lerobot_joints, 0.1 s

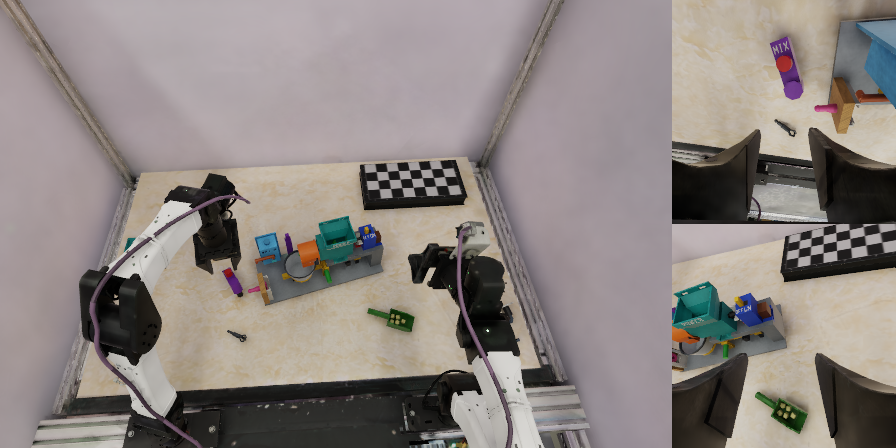R joints -3 37 31 -11 -14 13, 282 -271 226, 94 20 -29, 11 -95 -30, 70. L joints -17 108 95 -70 -7 -27, 340 205 141, 14 7 -99, 18 -98 -5, 52. Camera -131 -43 983, 56 -3 -83, -6 -100 0
{"right_j1.pos": -3.1, "right_j2.pos": 37.1, "right_j3.pos": 31.2, "right_j4.pos": -10.6, "right_j5.pos": -13.9, "right_j6.pos": 13.3, "right_grip.pos": 78, "left_j1.pos": -17.2, "left_j2.pos": 107.7, "left_j3.pos": 95.4, "left_j4.pos": -70.3, "left_j5.pos": -6.6, "left_j6.pos": -27.1, "left_grip.pos": 57}

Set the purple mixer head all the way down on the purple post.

{"right_j1.pos": -3.1, "right_j2.pos": 37.1, "right_j3.pos": 31.2, "right_j4.pos": -10.6, "right_j5.pos": -13.9, "right_j6.pos": 13.3, "right_grip.pos": 78, "left_j1.pos": -15.5, "left_j2.pos": 109.8, "left_j3.pos": 90.2, "left_j4.pos": -62.0, "left_j5.pos": -7.5, "left_j6.pos": -35.4, "left_grip.pos": 57}
